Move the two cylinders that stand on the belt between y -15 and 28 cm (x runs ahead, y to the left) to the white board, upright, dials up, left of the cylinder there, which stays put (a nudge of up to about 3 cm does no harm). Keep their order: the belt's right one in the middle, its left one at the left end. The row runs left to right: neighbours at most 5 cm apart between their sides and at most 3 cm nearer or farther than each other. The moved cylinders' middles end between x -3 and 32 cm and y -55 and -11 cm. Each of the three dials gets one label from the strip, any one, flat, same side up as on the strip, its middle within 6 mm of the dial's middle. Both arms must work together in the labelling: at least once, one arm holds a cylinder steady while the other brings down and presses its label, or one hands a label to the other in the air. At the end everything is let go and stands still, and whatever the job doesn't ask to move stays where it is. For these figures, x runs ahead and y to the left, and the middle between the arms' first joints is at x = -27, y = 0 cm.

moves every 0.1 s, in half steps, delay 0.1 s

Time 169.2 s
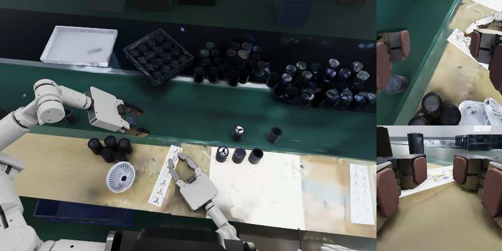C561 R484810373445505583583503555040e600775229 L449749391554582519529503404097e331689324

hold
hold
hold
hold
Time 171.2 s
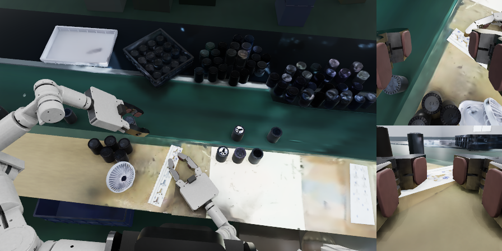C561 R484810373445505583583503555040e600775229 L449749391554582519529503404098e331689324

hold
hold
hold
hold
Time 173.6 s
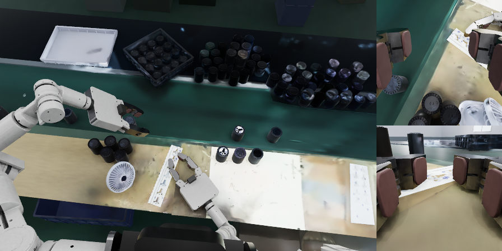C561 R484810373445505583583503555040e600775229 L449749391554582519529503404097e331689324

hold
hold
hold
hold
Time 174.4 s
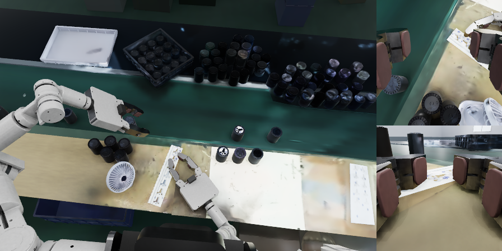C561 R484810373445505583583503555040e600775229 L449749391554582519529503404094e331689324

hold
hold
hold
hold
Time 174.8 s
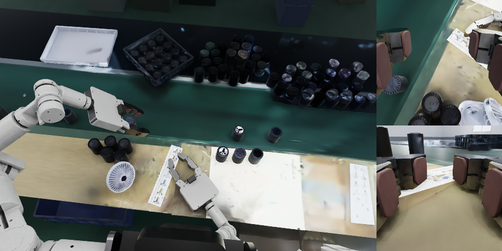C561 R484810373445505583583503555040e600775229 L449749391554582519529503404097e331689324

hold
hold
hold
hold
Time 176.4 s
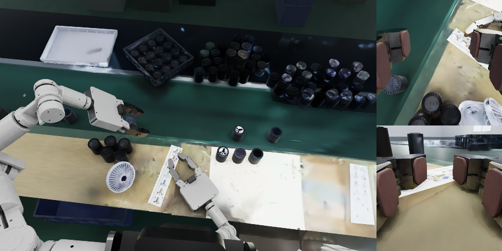C561 R484810373445505583583504555040e600775229 L449749391554582519529503404097e331689324

hold
hold
hold
hold
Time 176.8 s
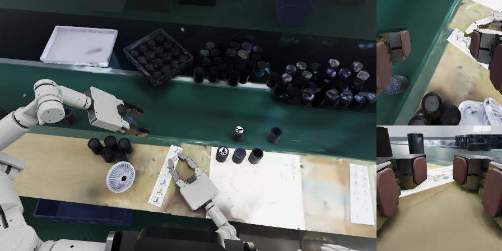C561 R484810373445505583583504555040e600775229 L449749391554582519529503404094e331689324

hold
hold
hold
hold
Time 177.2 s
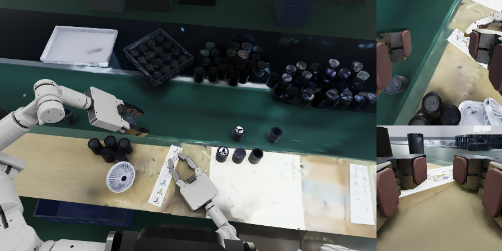C561 R484810373445505583583504555040e600775229 L449749391554582519529503404097e331689324

hold
hold
hold
hold
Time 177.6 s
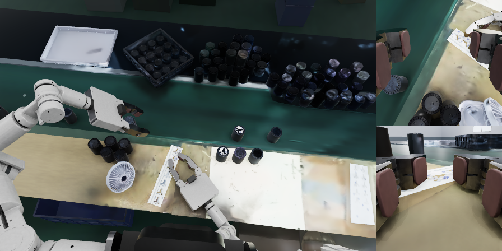C561 R484810373445505583583504555040e600775229 L449749391554582519529503404097e331689324

R500498500500500500520
R500494500500500500520
R500492500500500500507
R500492500
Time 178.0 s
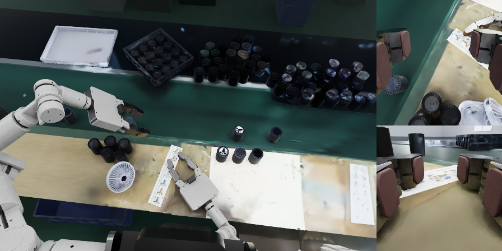C561 R483810373444505583583504556057e600775228 L449749391554582519529503404094e331689324

R499494502
R498498503
R498500503
R498500503
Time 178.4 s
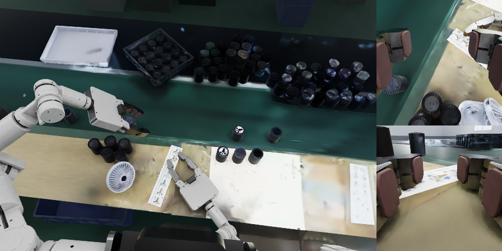C561 R483810373444505583583504556054e600775228 L449749391554582519529503404097e331689324

R498500503
R498500503
R497502501
R500504500
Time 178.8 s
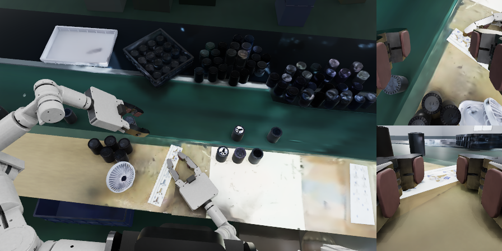C561 R483810374445505583583504555055e599775228 L449749391554582519529503404097e331689324

R500506500
R500504500
hold
hold
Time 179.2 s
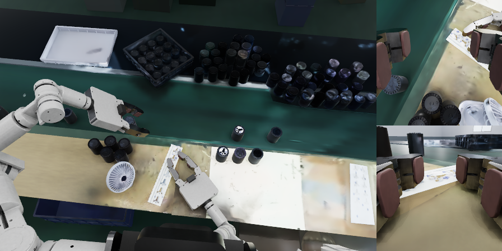C561 R483810374445505583583503555056e599775229 L449749391554582519529503404094e331689324

hold
hold
hold
hold
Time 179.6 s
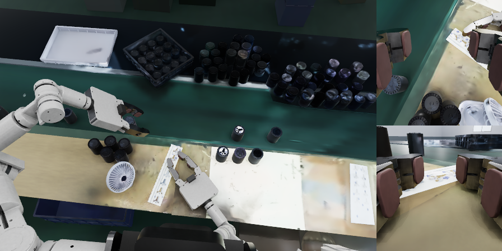C561 R483810374445505583583503555056e599775229 L449749391554582519529503404096e331689324

hold
hold
hold
hold
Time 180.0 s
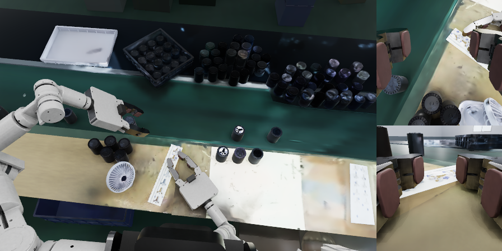C561 R483810374445505583583503555056e599775229 L449749391554582519529503404098e331689324

hold
hold
hold
hold
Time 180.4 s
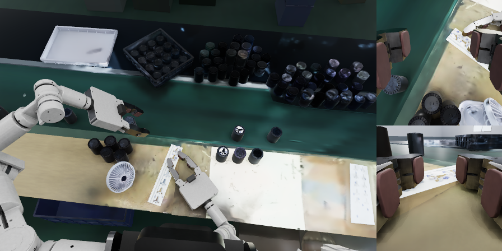C561 R483810374445505583583503555056e599775229 L449749391554582519529503404094e331689324

hold
hold
hold
hold
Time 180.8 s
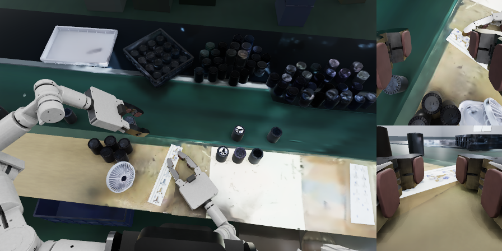C561 R483810374445505583583503555056e599775229 L449749391554582519529503404096e331689324

hold
hold
hold
hold
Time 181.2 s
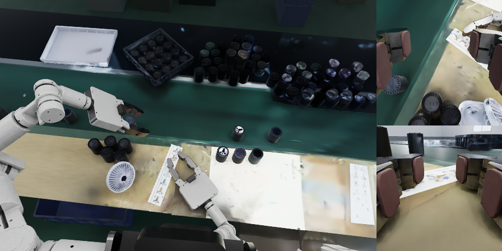C561 R483810374445505583583503555056e599775229 L449749391554582519529503404098e331689324

hold
hold
hold
hold
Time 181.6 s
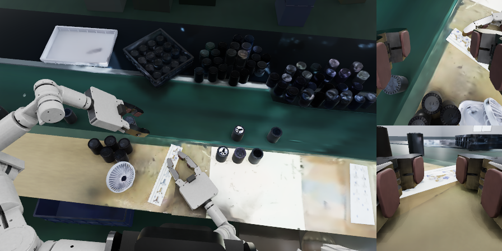C561 R483810374445505583583503555056e599775229 L449749391554582519529503404095e331689324

hold
hold
hold
hold
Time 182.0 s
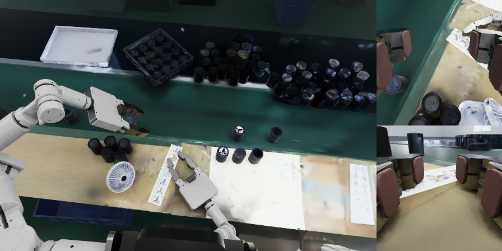C561 R483810374445505583583503555056e599775229 L449749391554582519529503404095e331689324

hold
hold
hold
hold
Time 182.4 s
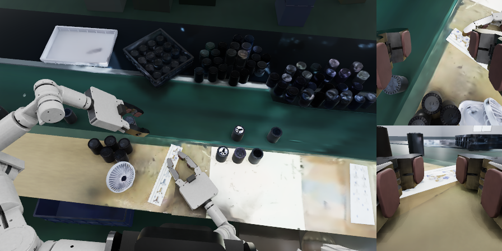C561 R483810374445505583583503555056e599775229 L449749391554582519529503404098e331689324

hold
hold
hold
hold
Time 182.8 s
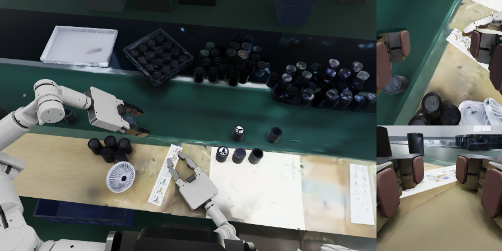C561 R483810374445505583583503555056e599775229 L449749391554582519529503404095e331689324

hold
hold
hold
hold
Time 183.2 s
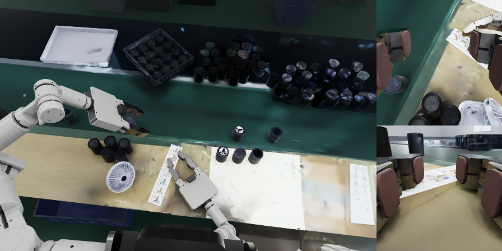C561 R483810374445505583583503555056e599775229 L449749391554582519529503404094e331689324

hold
hold
hold
hold
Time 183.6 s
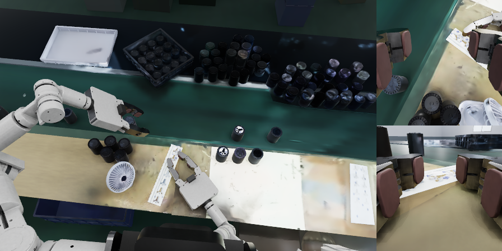C561 R483810374445505583583503555056e599775229 L449749391554582519529503404098e331689324

hold
hold
hold
hold
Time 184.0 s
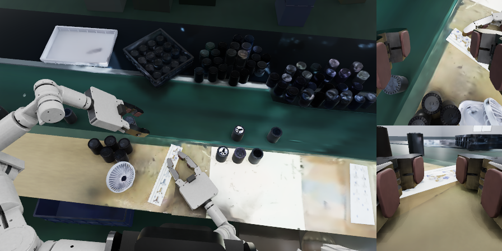C561 R483810374445505583583503555056e599775229 L449749391554582519529503404096e331689324

hold
hold
hold
hold
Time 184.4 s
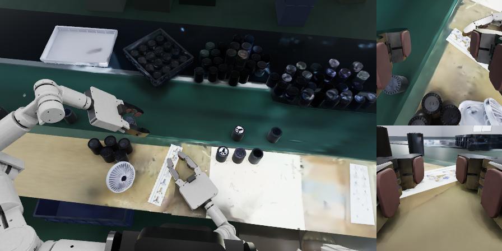C561 R483810374445505583583503555056e599775229 L449749391554582519529503404094e331689324

hold
hold
hold
hold
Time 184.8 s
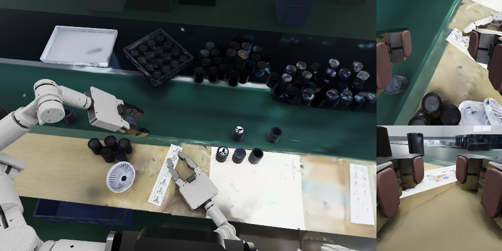C561 R483810374445505583583503555056e599775229 L449749391554582519529503404098e331689324

hold
hold
hold
hold
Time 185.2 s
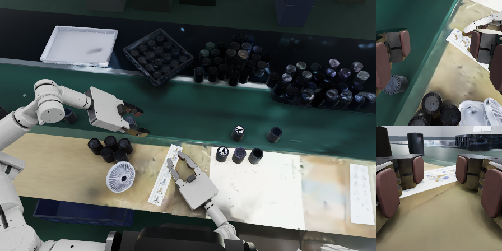C561 R483810374445505583583503555056e599775229 L449749391554582519529503404096e331689324

hold
hold
hold
hold
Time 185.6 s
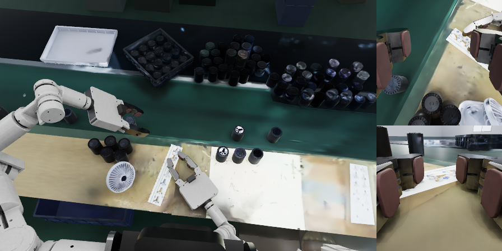C561 R483810374445505583583503555056e599775229 L449749391554582519529503404094e331689324

R500498500
R500494500
R499496502
R498500503
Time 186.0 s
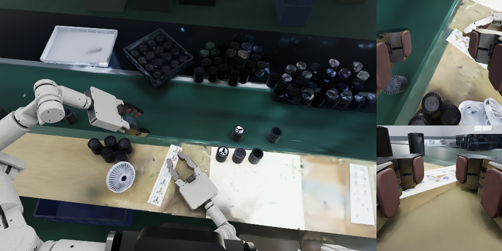C561 R483810374444505583583504556056e599775229 L449749391554582519529503404098e331689324

hold
hold
R500504500
R500506500
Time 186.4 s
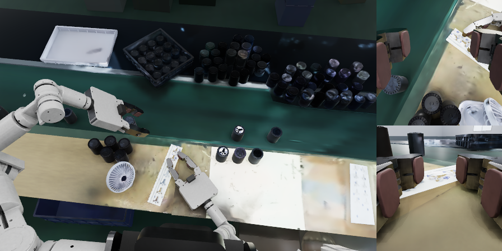C561 R483810374445505583583504555056e599775229 L449749391554582519529503404096e331689324

hold
hold
hold
hold
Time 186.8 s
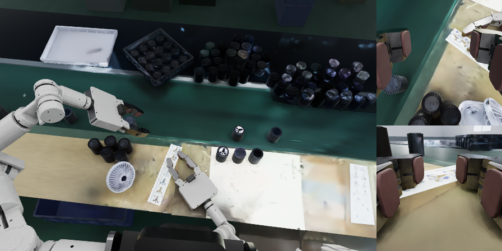C561 R483810375445505583583503555056e599775230 L449749391554582519529503404094e331689324

hold
hold
hold
hold
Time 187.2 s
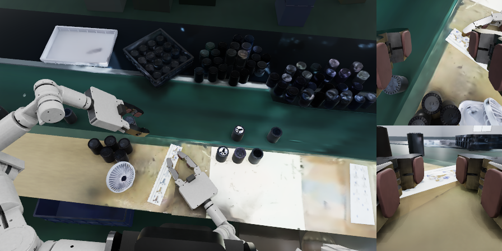C561 R483810375445505583583503555056e599775230 L449749391554582519529503404098e331689324

hold
hold
hold
hold
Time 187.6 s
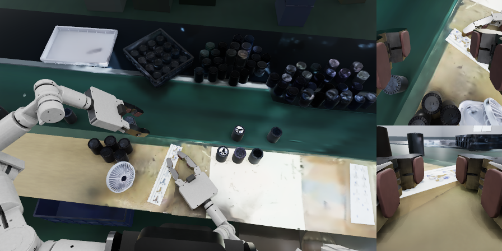C561 R483810375445505583583503555056e599775230 L449749391554582519529503404096e331689324

hold
hold
hold
hold
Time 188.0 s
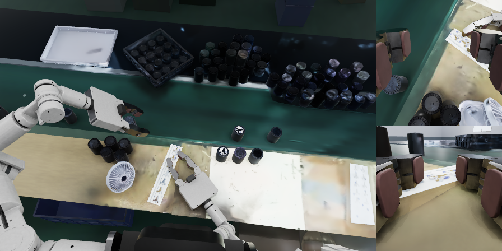C561 R483810375445505583583503555056e599775230 L449749391554582519529503404094e331689324

hold
hold
hold
hold
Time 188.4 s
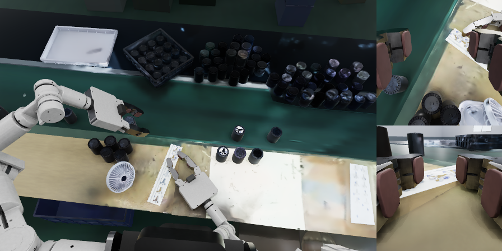C561 R483810375445505583583503555056e599775230 L449749391554582519529503404098e331689324

hold
hold
hold
hold
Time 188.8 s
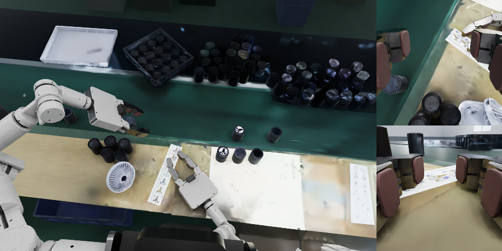C561 R483810375445505583583503555056e599775230 L449749391554582519529503404096e331689324

hold
hold
hold
hold
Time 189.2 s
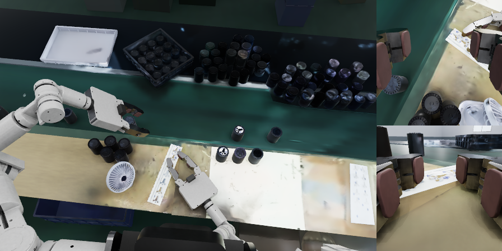C561 R483810375445505583583503555056e599775230 L449749391554582519529503404094e331689324

hold
hold
hold
hold
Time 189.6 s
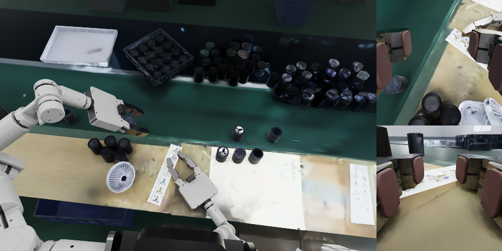C561 R483810375445505583583503555056e599775230 L449749391554582519529503404097e331689324

hold
hold
hold
hold
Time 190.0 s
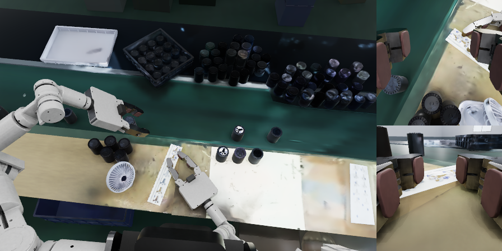C561 R483810375445505583583503555056e599775230 L449749391554582519529503404097e331689324

hold
hold
hold
hold
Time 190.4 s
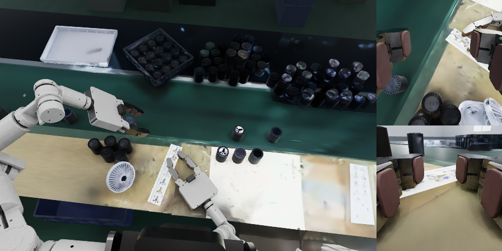C561 R483810375445505583583503555056e599775230 L449749391554582519529503404094e331689324

hold
hold
hold
hold
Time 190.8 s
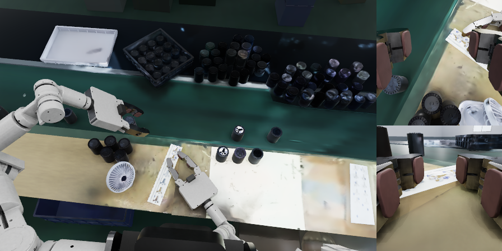C561 R483810375445505583583503555056e599775230 L449749391554582519529503404098e331689324

hold
hold
hold
hold
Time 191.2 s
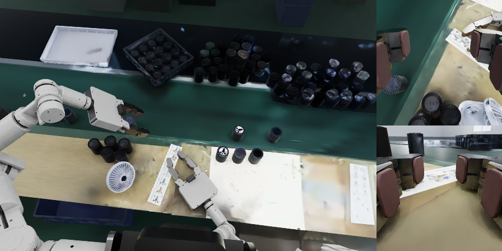C561 R483810375445505583583503555056e599775230 L449749391554582519529503404096e331689324

hold
R500500500500500500495
R500498500500500500495
R500498500500500500496
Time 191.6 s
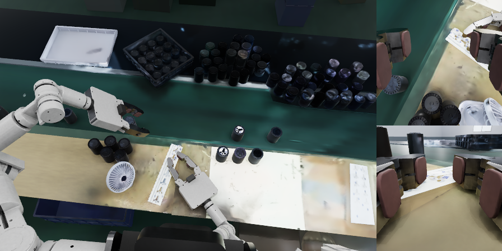C561 R483810374444505583583504555048e599775230 L449749391554582519529503404094e331689324

R500500500500500500495
R500502500500500500510
R500502500
hold
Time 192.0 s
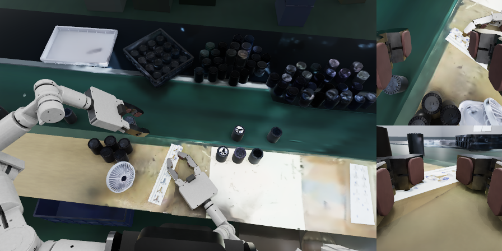C561 R483810375445505583583503555040e599775230 L449749391554582519529503404098e331689324

hold
hold
R500502500500500500505
hold
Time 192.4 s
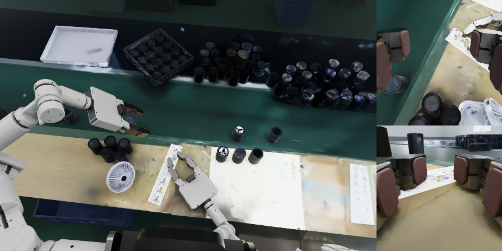C561 R483810375445505583583503555041e599775230 L449749391554582519529503404096e331689324

hold
hold
hold
hold
